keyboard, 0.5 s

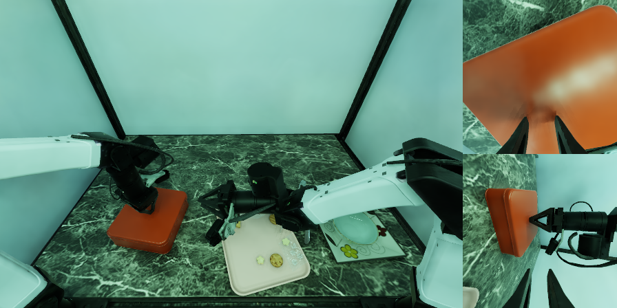R -76 433 308, -95 27 19, -26 -96 5, 20. L -263 501 337, 2 100 5, 87 0 -49, 36. Camera 580, 0 65 76, 100 1 0

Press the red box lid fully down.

R> w1 x1 L> r1
